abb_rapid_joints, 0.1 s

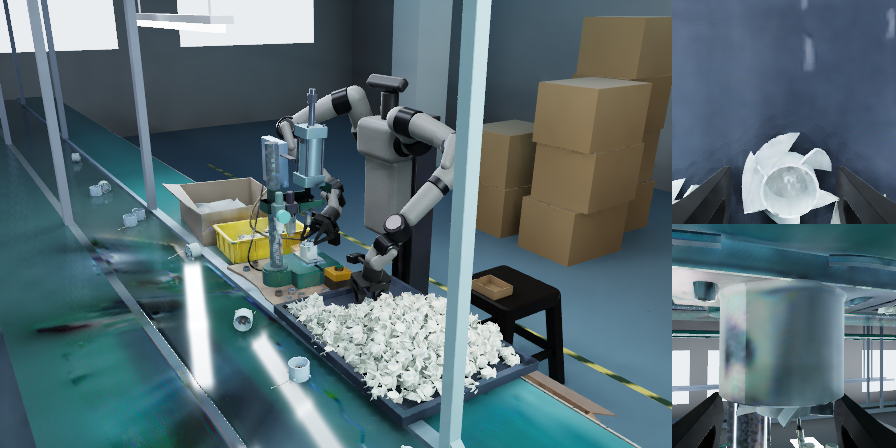R joints -63 33 -116 -121 -116 27 -73, 333 34 119, 85 22 -49, -25 97 -1, 54. L joints -42 81 -67 -98 2 -7 -50, 338 343 32, -2 -27 -96, -100 9 -1, 50. Camera 1281 1545 823, -54 -77 -34, -82 57 0
T_ROB_R: MoveAbsJ [-63.0,33.2,-115.5,-121.2,-116.0,26.9,-72.5], vmax, fine, tool0;
T_ROB_R: g_MoveTo 53.5;
T_ROB_L: MoveAbsJ [-42.3,81.1,-66.6,-97.7,1.9,-6.7,-49.9], vmax, fine, tool0;
T_ROB_L: g_MoveTo 49.7;

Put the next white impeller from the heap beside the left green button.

T_ROB_R: MoveAbsJ [-62.8,33.2,-115.2,-121.1,-116.4,27.2,-72.2], vmax, fine, tool0;
T_ROB_R: g_MoveTo 54.3;
T_ROB_L: MoveAbsJ [-42.3,81.2,-66.6,-97.6,2.0,-6.8,-50.0], vmax, fine, tool0;
T_ROB_L: g_MoveTo 51.2;
